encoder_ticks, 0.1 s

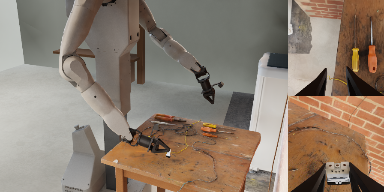R joints 7 -38 40 62 -23 33 -21, 441 -368 85, 96 8 -26, 16 -94 29, 37. L joints 22 34 -53 -76 77 33 -37, 587 203 150, 43 0 -90, -1 -100 0, 31. Torso joints -37. Base. Camera 777 -1748 886, -30 89 -34, 95 32 0
2127,1615,2505,2755,1790,2427,1814,37,2301,2433,1441,1188,2919,2425,1628,31,-37,0,0,2048

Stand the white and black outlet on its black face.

2127,1646,2481,2721,1725,2470,1823,0,2301,2433,1441,1188,2919,2425,1628,32,-37,0,0,2048
